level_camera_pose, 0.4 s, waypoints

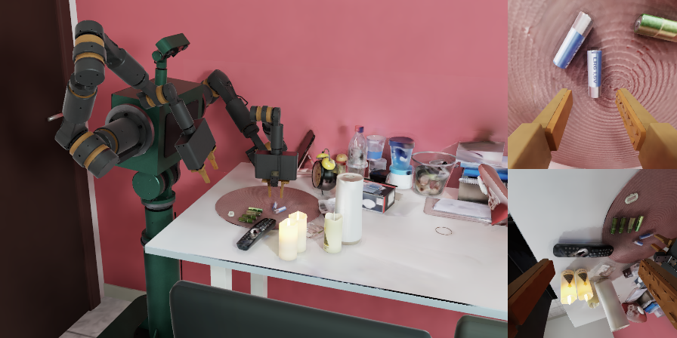R -129 602 1623, 37 92 17, 29 -29 91, 60. L 75 759 1834, 0 100 0, -99 0 16, 32. Camera 814, 0 34 94, 100 0 0
R468651656537592517529471591060 L519690708500600500401500516032

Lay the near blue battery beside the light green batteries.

R468651656536592517529471591060 L518699707499600501401499515032
